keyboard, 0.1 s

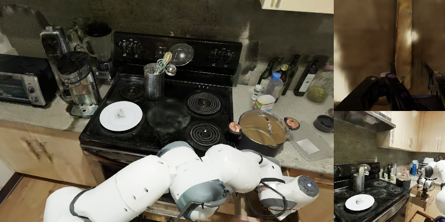R 477 984 389, 4 98 17, 98 -1 -20, 41. Camera 877, 0 69 73, 100 -1 0

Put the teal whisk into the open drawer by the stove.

> a3 r22 w1 x1
